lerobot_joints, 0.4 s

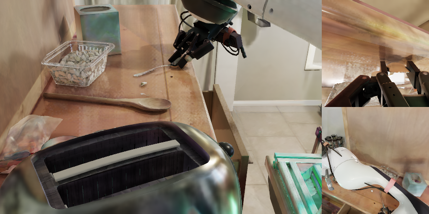R joints -30 72 -74 -89 97 61 -146, 303 -543 305, 62 45 -65, -59 81 0, 33. Camera 323 518 702, 2 -89 -45, -100 -3 0
{"j1.pos": -29.9, "j2.pos": 72.0, "j3.pos": -74.2, "j4.pos": -88.9, "j5.pos": 96.7, "j6.pos": 61.4, "j7.pos": -146.3, "grip.pos": 38}

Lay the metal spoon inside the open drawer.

{"j1.pos": -26.6, "j2.pos": 68.3, "j3.pos": -76.7, "j4.pos": -95.5, "j5.pos": 95.7, "j6.pos": 61.4, "j7.pos": -145.3, "grip.pos": 0}
